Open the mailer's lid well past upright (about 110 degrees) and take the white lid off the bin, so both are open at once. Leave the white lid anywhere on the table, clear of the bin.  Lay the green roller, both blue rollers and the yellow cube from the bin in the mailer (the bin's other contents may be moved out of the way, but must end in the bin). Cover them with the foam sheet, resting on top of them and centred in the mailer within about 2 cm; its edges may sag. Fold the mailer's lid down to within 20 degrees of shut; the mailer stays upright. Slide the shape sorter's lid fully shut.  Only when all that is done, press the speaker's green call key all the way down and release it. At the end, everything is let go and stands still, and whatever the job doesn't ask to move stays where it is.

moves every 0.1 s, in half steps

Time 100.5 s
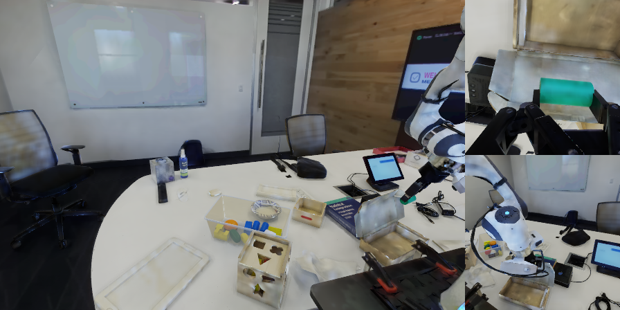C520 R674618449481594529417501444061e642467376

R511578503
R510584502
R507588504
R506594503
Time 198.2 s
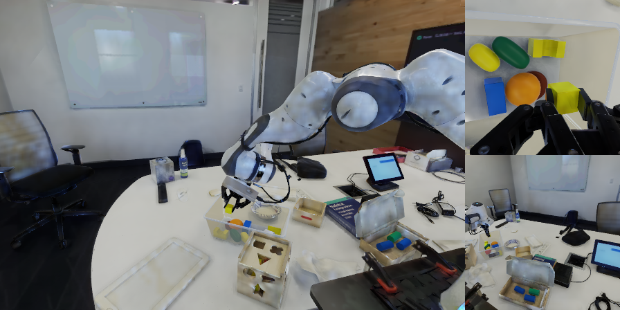C520 R498637457466593512411464528033e571507374

R609422466497490491490
R587438468499492493490
R587442471497490494490
R588446473497488494490
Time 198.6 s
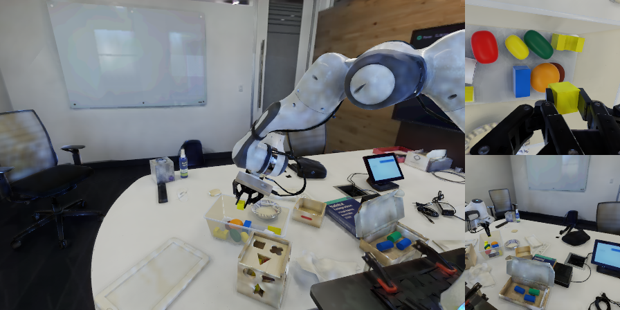C520 R510632455469595510408468523033e575497372

R599444476497488494490
R582448481497490497490
R585446481497490497490
R588444478497488497490
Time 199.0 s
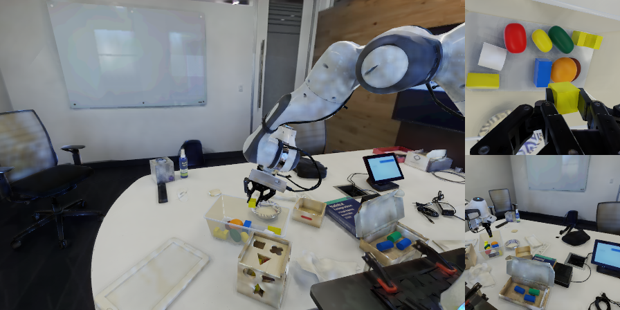C520 R522628454471595509406470518033e580490372

R596442478497486494490
R579446478496490496490
R581444477496488496490
R584444477496488496490
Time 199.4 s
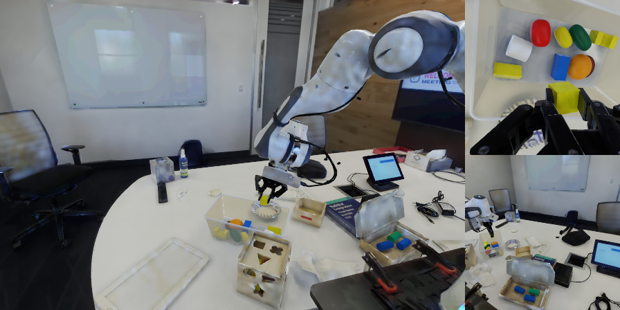C520 R534624453474596508405473513033e585484371

R595442477496486496490
R579448478496488499490
R581448477496488499490
R584446477494488497490
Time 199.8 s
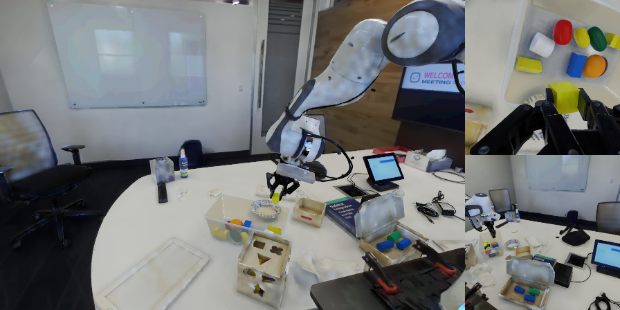C520 R544621453476597507403475508033e590479370

R594446476496486496490
R577450478496488499490
R579450475496488499490
R584452474497488497490
